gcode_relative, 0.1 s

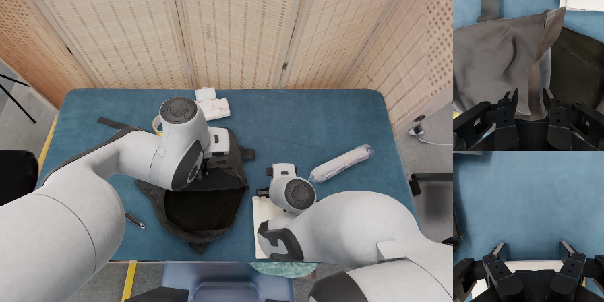R 458 -136 15, 26 3 -96, 11 -99 0, 70. L 474 110 178, 3 -4 -100, -99 -17 -3, 35. Camera 216 2 888, 41 5 -91, 10 -99 -1

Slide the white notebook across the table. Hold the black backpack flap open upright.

T1 G91 G1 X-6.1 Y2.8 Z0.1 A0.0 B0.0 C1.5 S70.0
T2 G91 G1 X0.0 Y0.0 Z0.0 A0.0 B0.0 C0.0 S35.2
